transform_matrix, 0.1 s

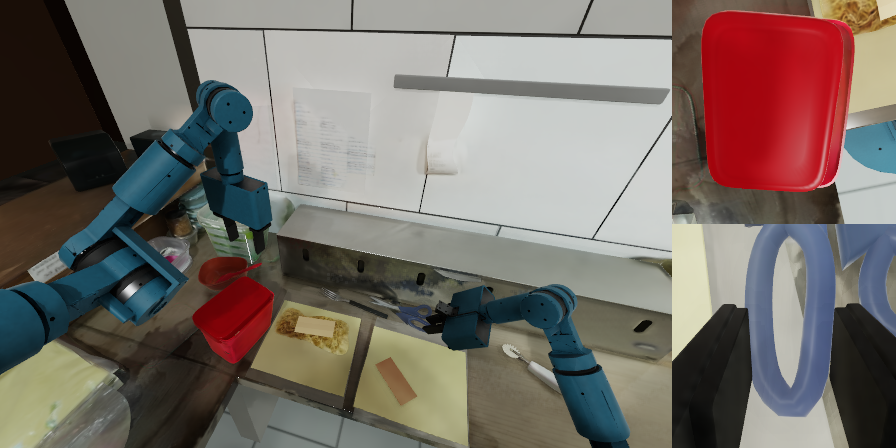R 518 -246 43, 36 54 -76, 88 -47 8, 23. L 563 200 280, 1 1 -100, -51 -86 -1, 72. Base. Camera 58 1 689, 81 0 -58, 0 -100 1
right matrix: 0.316 0.878 0.359 0.518 0.701 -0.471 0.536 -0.246 0.640 0.082 -0.764 0.043; gripper: 0.023
left matrix: 0.860 -0.510 0.008 0.563 -0.510 -0.860 0.007 0.200 0.004 -0.010 -1.000 0.280; gripper: 0.072
base: 0.000 0.000 0.000

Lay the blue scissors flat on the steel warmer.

right matrix: 0.314 0.879 0.359 0.517 0.701 -0.469 0.536 -0.246 0.640 0.083 -0.764 0.045; gripper: 0.000
left matrix: 0.860 -0.510 0.008 0.563 -0.510 -0.860 0.008 0.200 0.003 -0.011 -1.000 0.280
